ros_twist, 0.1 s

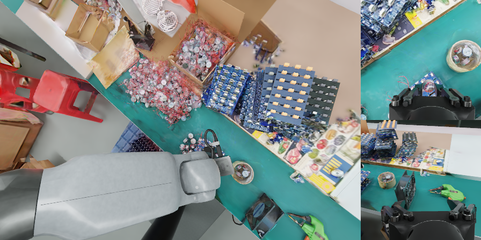R 290 -322 212, 77 23 -59, 28 -96 -2, 89. L 504 57 103, 17 -11 -98, -57 -83 0, 26. Camera 559 113 719, -7 22 -97, 63 -75 -21

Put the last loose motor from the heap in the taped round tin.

right_twist: {linear: {x: 0.000, y: 0.000, z: 0.000}, angular: {x: 0.00, y: 0.00, z: 0.00}}
right_gripper: {position: 0.089}
left_twist: {linear: {x: -0.009, y: -0.134, z: -0.012}, angular: {x: 0.00, y: 0.01, z: -0.30}}
left_gripper: {position: 0.012}
